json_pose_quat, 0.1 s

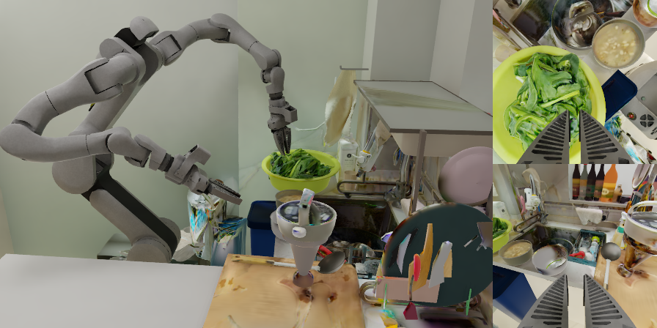R 357 -205 210, 82 22 -53, 26 -97 0, 29. L 502 340 192, 17 5 -98, -71 -69 -16, 17. Camera 519 -1485 796, -10 93 -34, 99 10 0
{"right": {"position": [0.357, -0.205, 0.210], "rotation": [0.063, -0.867, -0.116, -0.480], "gripper": 0.029}, "left": {"position": [0.502, 0.340, 0.192], "rotation": [0.056, -0.915, 0.392, -0.071], "gripper": 0.017}}

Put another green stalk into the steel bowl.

{"right": {"gripper": 0.030}, "left": {"position": [0.502, 0.368, 0.198], "rotation": [0.059, -0.908, 0.409, -0.070], "gripper": 0.018}}
